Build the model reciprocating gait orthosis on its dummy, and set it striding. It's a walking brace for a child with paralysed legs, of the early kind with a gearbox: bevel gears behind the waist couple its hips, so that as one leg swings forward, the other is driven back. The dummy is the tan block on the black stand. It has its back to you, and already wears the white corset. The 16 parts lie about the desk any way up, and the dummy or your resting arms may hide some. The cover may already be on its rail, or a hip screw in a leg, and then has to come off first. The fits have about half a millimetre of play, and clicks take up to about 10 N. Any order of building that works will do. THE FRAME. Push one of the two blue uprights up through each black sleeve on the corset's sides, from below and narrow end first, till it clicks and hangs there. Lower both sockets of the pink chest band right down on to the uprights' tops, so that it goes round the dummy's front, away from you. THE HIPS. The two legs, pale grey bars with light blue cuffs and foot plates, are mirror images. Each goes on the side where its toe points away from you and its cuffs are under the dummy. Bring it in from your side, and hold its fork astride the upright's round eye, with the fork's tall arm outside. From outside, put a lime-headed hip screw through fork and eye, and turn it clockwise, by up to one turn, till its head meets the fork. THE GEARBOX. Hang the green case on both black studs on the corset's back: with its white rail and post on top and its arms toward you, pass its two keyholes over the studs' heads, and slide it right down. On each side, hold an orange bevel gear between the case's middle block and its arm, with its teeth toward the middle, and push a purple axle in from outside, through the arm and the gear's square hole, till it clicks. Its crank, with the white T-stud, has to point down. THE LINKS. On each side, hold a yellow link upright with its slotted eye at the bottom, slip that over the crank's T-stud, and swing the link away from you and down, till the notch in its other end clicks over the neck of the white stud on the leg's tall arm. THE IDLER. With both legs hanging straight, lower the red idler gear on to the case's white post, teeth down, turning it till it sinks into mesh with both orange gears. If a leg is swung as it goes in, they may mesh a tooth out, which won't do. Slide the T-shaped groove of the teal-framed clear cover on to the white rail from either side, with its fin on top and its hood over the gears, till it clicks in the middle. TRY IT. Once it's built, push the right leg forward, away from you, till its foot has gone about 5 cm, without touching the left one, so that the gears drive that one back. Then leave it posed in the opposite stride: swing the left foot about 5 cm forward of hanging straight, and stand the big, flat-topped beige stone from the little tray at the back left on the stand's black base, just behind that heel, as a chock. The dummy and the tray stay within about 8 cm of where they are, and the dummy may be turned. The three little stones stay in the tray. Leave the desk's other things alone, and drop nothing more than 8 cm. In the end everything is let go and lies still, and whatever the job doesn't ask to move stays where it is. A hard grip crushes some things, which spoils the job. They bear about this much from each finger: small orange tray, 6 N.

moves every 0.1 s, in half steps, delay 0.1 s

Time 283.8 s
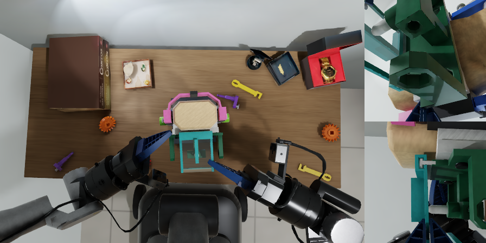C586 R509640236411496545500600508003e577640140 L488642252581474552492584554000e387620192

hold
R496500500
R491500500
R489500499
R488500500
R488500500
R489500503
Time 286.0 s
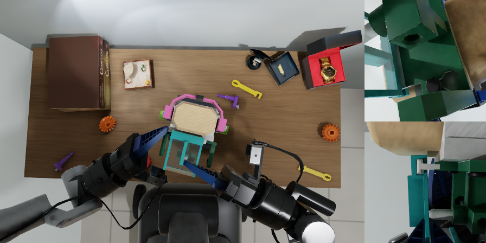C586 R496639235411496546500600508003e575641140 L486641254580473553492583555000e387619192

L510510487
L510510487
L510510487
R500500500 L507508488
R503502499 L505508491
R503502499 L503506495
R505502498 L501504498
R505502498 L498504499
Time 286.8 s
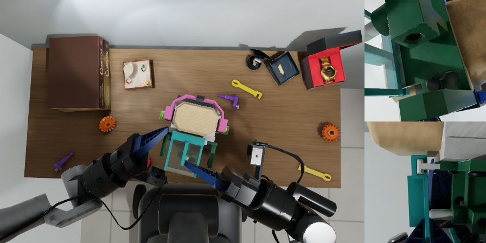C586 R497639235411496546500600508003e576641140 L487641254581473553492583554000e386619192

R505502498 L496502502
R504502498500500500514 L490500506
R501502498500500500513 L484498507
R509504496498500499508 L485498506
R516504493 L488498505
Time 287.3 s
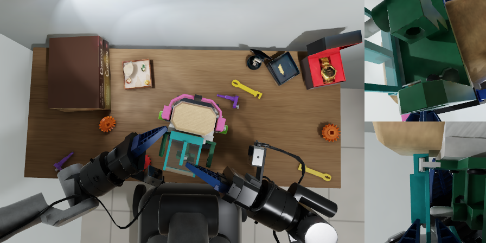C586 R498639234411496546500600508015e576640139 L485641255581474552492584554000e386617193

R518504492 L489498503
R516502493 L489498503
R512502495 L492500502
R509502496 L490500501
R510500494 L487500502
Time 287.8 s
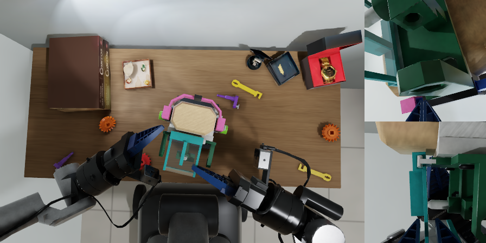C586 R501640233411496546500600508015e577638137 L482640255581474552492584554000e385616193

R512500495 L487500502
R512502495 L490500501
R509502496 L490500501
R509502496 L488502500
R510502494 L488502500
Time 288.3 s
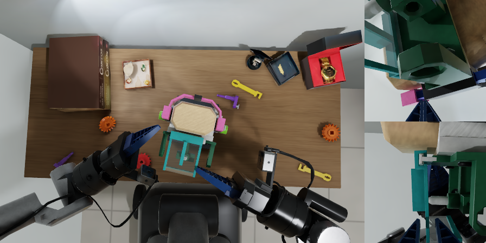C586 R503640232411496546500600508015e577637136 L481640255581474552492584554000e384615193

R512504495 L488502500
R511504497 L490500501
R511504497 L490500501
R509504496 L488500500
R510504494 L488502500
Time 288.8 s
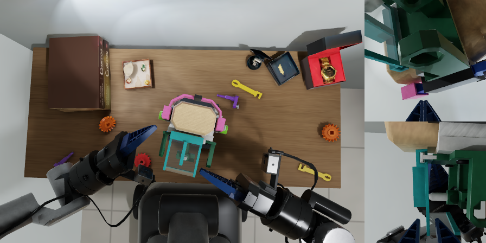C586 R505640230411496546500600508015e578636134 L479640255581474552492584554000e384614192

R508502498 L490502501
R504502500 L495502502
hold
hold
hold
R509502505504500500485 L492494509499498497525
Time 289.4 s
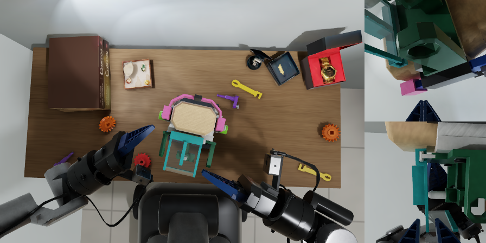C586 R506640230411497546500600508015e578636134 L478640255581474552492584554000e384613192

R514500508507500499485 L489486519498496495525
R515500513508502498500 L487482523497494494517
R515498513510502499500 L487482523497494494500
R515498513509502500500 L489482524497494494500
R515498513509502500500 L489482524497496494500
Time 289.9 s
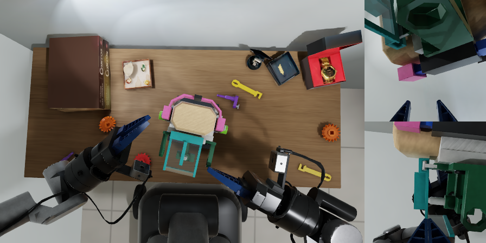C586 R510640232412494546501599515000e578637136 L475637260577472557494586551024e383612193

R515498513510502499500 L489482524497496494500
R515498513508502498500 L487482523497494494500
R509498508 L492486514498496495500
R508500507504500500500 L492488514498498495500
R509502508509498500500 L489484519497496494500
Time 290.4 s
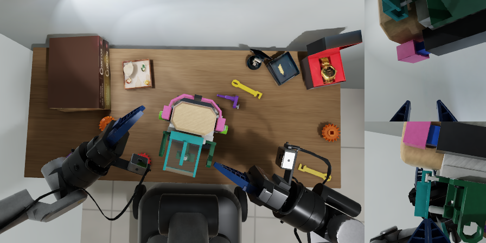C586 R513640234412492546502598521000e578638138 L473634265574469560497587548024e383612193

R512502511510500499500 L485482522498496492500
R512500511509500500500 L485482522498496492500
R510500510509500500500 L486482524498494495500
R510502510509500500500 L487480523497496494500
R510500510509500500500 L486480520497496494500
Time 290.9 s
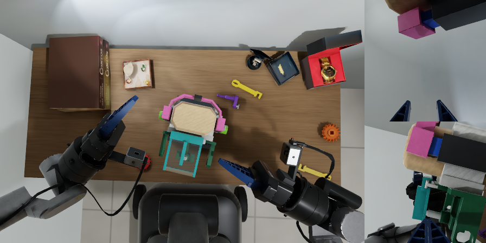C586 R516640236411488545502596529000e578640141 L469629270569466564501589546024e383611194

R512502511508500498500 L485482522498496492500
R508500507 L492490514
R504502505506500501500 L492488514498496495500
R503504506509498500500 L487484518497496494500
R504504509509500500500 L486480520497496494500
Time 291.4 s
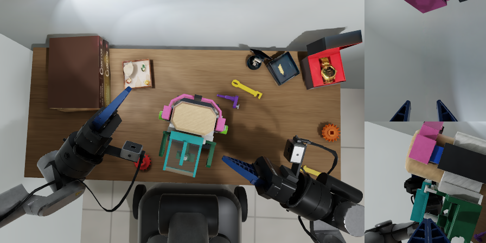C586 R517641238411486543503593535000e578642143 L466626275565464567505590544024e383611194

R504502509509500500500 L484482521497496494500
R504504509508500502500 L485482519498496492500
R506504510509500500500 L484482521498496492500
R505506507509500500500e506504513 L485482522496496491500
R505504507509500500500 L485480522498496492500
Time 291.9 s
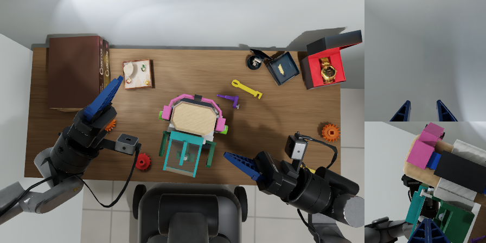C586 R519642240411482542502590544000e577644147 L462622280560462570510591541024e383610195

R500504504 L491486511
R499504506503500502500 L489488512498498496500
R500506509508502502500 L484486516495498493500
R499506511508504502500 L484482521498496492500
R499504511507504504500 L484482521498496492500
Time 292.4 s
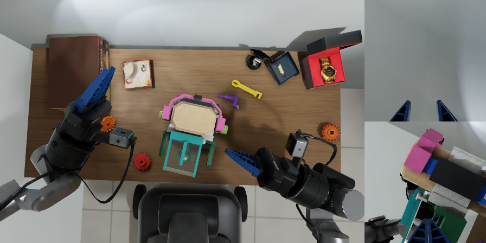C586 R519643242412479542503587548000e577645149 L459619284556461573514591538024e382608195

R500504509507504504500 L485480519496496491500
R499506511508504502500e503502506 L485482519496496491500
R499506511508504502500e506500506 L485482519498498492500
R498508508506504501500 L482482520497498494500
R497504505 L488488514
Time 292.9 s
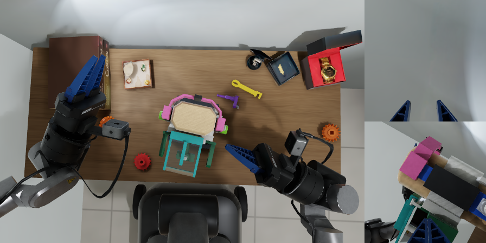C586 R520645244414475544504584554000e576646150 L454615289551459576520591536024e382607196

L489488512498498495500
L487486515496498491500
L483482518496496491500
L483482518496496491500
L483484518496498491500
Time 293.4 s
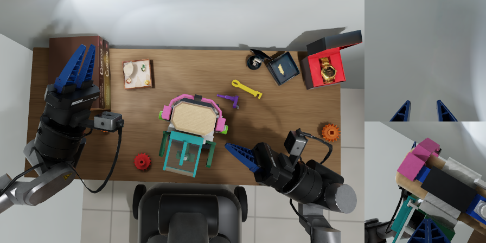C586 R519645245414474545503584555000e575646151 L451612292546458578526591533024e382606196

L482482520495498493500
L482482520495496493500
L485484514498498492500
Re510496499 L486486513498498492500
Re512496500 L481484517495496493500
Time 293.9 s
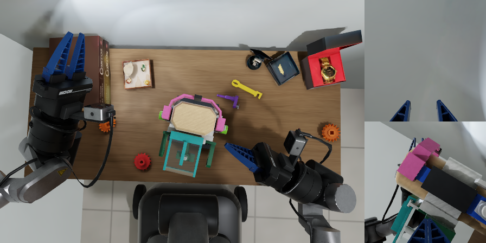C586 R519645245414474545503583555000e575646151 L446609297541458581532590530024e382604197

L480482519496498491500
L483482518496498491500
L480486519494496490500
L481484517494498490500
L483484518496498491500
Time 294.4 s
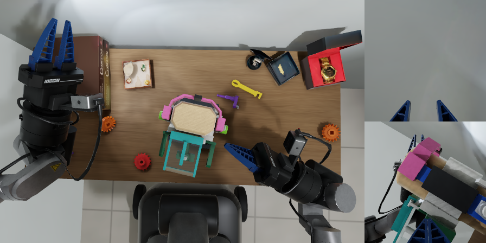C586 R519645245414474544503584555000e576646151 L441605301535459584539588526024e381602197

L483482518496498491500
L481484517494498490500
L480484519494498490500
L481484517494498490500
L481482517494498490500
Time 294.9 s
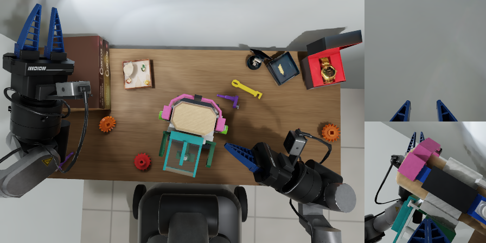C586 R519645245414474544503584555000e576646151 L436602306530461587547585523024e381600197

L481482517494498490500
L489488512497498494500
L489490512495498493500
L485488514493498489500
L481482517494498487500
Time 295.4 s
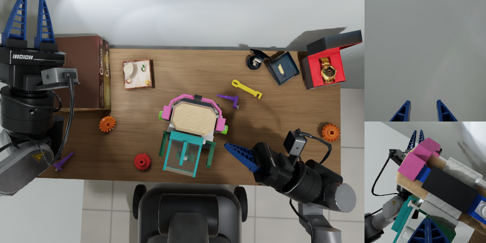C586 R519645245414474544503584555000e576646151 L432599310524463590554582519024e380597198

L481484517494500487500
L481484517493498489500
L486488513495498493500
L489486512493500492500
L482488515491498488500
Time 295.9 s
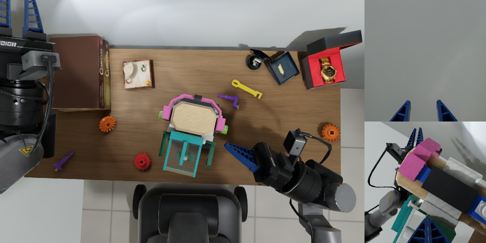C586 R519645245414474544503584555000e576646151 L428597313520468593562577514024e380594198

L481482517490498485500
L481486517490500485500
L487486511494500490500
L486490513491498488500
L484490516487498483500
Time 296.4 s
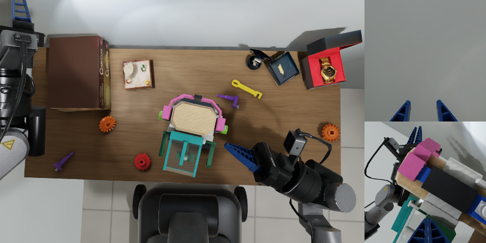C586 R519645245414474544503584555000e576646151 L423595317515474596571570508024e380590198

L483484518485500482500
L490488510490500490500
L490486510487500486500
L488492516477500476500
L492488514474500474500
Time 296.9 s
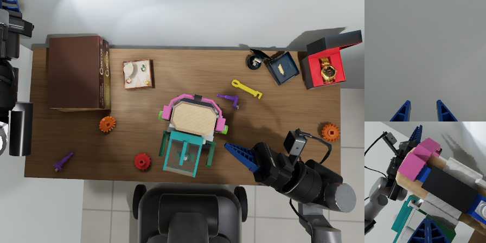C586 R519645245414474544503584555000e576646151 L419594321511488599582557498024e380583197

L500490509473502475500
L508494502472502477500
L513498498471500479500
L521500491473502482500
L526500487474504485500
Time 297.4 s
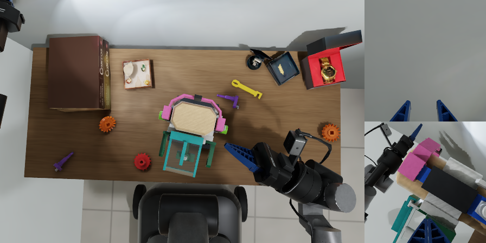C586 R519645245414474544503584555000e576646151 L421595322511513598592536485024e381573197

L523502488479502488500
L520498489485500489500
L520504486484500491500
L523504483485502494500
L523504483485502494500
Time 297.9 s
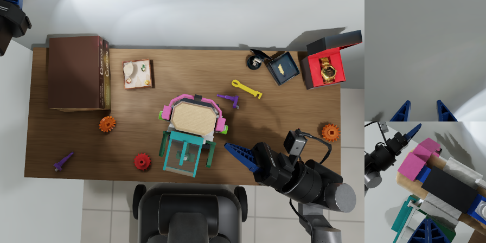C586 R519645245414474544503584555000e576646151 L427597318515529594594525478024e382569197

L515502490489500496500
L515500490490500497500
L521506484489502496500
L524506482489502496500
L524506482487502495500
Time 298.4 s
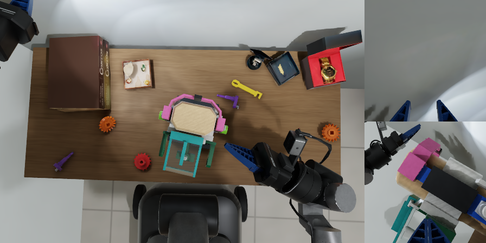C586 R519645245414474544503584555000e576646151 L431599314516539590595518475024e382567198

L526504483487502495500
L521502487490500497500
L521502487492500498500
L523506483489502499500
L524506482489502499500
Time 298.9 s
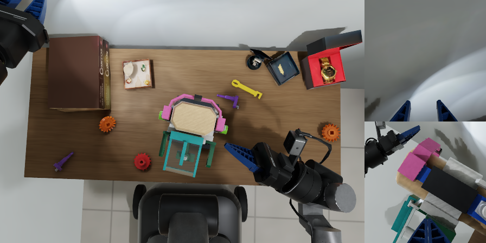C586 R519645245414474544503584555000e576646151 L436601309518549586595513473024e383567200

L524504482489502499500
L527504481489502499500
L524504482490502497500
L524504482490502497500
L523504481489500499500e505510516
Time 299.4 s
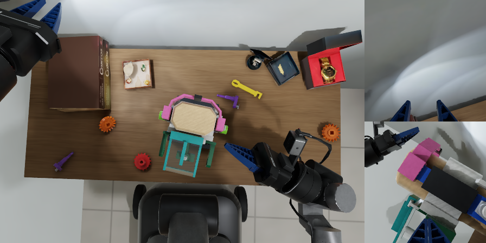C586 R519645245414474544503584555000e576646151 L441603305519557580595508471024e384568202

L525504480491502500500
L525508480491502500500
L523508481491500500500
L525504480491500500500
L524506479491502500500
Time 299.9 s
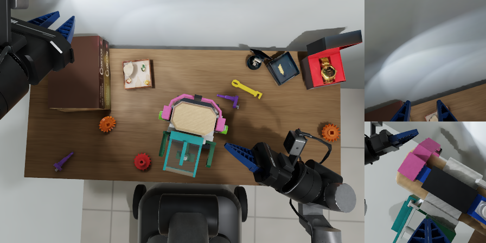C586 R519645245414474544503584555000e576646151 L447605299519564575596506471024e385569206

L525506480489502499500
L523506481489500499500
L523504481491500500500
L521504480493502501500
L524506479493502501500
